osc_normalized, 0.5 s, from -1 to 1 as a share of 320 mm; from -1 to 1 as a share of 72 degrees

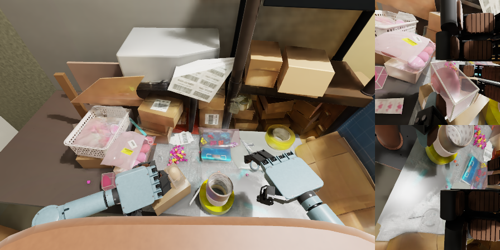R 298 -221 205, -2 1 -100, -99 11 2, 107, tips -76 -55 120, -107 -175 113, -83 -188 109, -14 -82 62, 5 -92 52. L 314 139 154, 58 31 -75, 61 -77 15, 39, tips -71 77 105, -79 132 114, -53 135 111, -12 82 61, 8 92 53. Base. Camera 61 2 748, 66 1 -75, 1 -100 -1

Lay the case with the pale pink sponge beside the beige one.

[0.000, 0.000, 0.000, 0.000, 0.000, 0.000, -0.50, 0.000, 0.000, 0.000, 0.000, 0.000, 0.000, 0.000, 0.000, 0.000, 0.000, 0.000, 0.000, 0.000, 0.000, 0.000, -0.009, -0.001, -0.103, -0.005, 0.004, -0.002, 1.00, 0.000, 0.000, 0.000, 0.000, 0.000, 0.000, 0.000, 0.000, 0.000, 0.000, 0.000, 0.000, 0.000, 0.000, 0.000, 0.000, 0.000, 0.000]
